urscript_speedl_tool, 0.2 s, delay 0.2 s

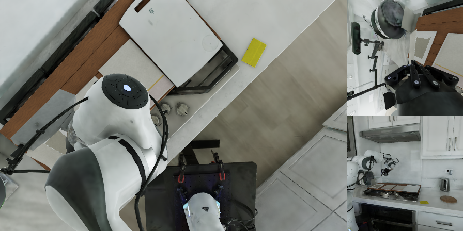R -248 505 -189, -57 63 -53, 27 75 60, 2. Camera 759, 4 99 -16, 100 -4 0

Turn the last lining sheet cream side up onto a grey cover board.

speedl(in_tool([0.037, 0.009, 0.088, 0.17, -0.03, 0.18]), a=5)
rq_move(255)
